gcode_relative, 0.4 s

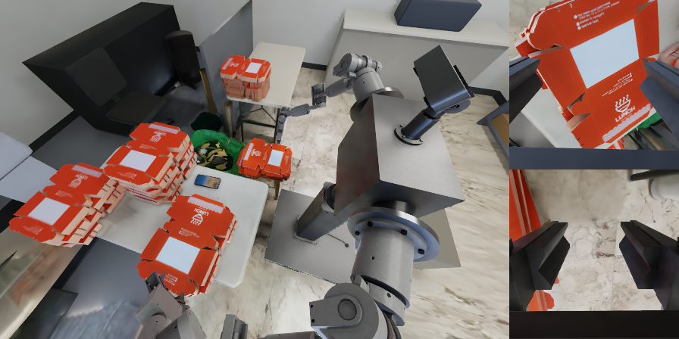R 331 -716 -192, 0 -25 -97, 0 -97 25, 41. L 484 512 378, 38 -18 -91, 82 -39 42, 74. Camera 230 406 1051, 16 -50 -85, -96 -29 0

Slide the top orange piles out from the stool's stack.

T1 G91 G1 X5.7 Y27.1 Z1.2 A-0.1 B0.0 C-0.2 S40.3
